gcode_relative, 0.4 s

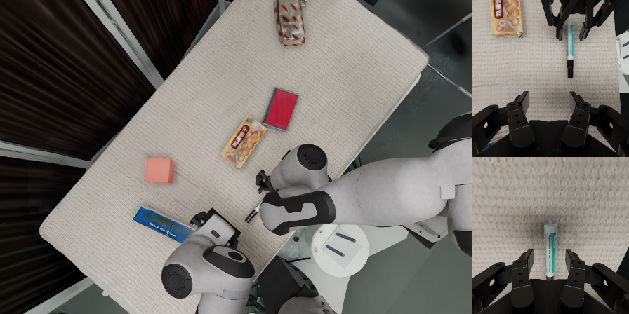R 316 44 31, -2 34 -94, -100 -3 1, 45. L 364 196 130, 1 -34 -94, -100 -4 1, 55. Camera 385 109 1190, 7 -7 -99, -74 -68 0

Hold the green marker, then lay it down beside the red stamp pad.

T1 G91 G1 X-0.2 Y-0.7 Z-11.6 A0.0 B0.0 C0.0 S44.9
T2 G91 G1 X-0.9 Y-0.2 Z0.9 A0.0 B0.0 C0.0 S55.0
